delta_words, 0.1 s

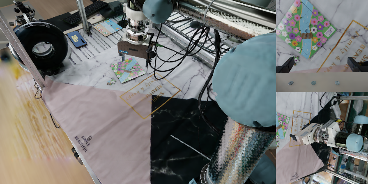R 2 581 613, -2 100 1, 95 2 -31, 111. Camera 696, 2 80 60, 100 -3 0

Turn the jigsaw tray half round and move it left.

R left 3 down 43 away 17 cw 21
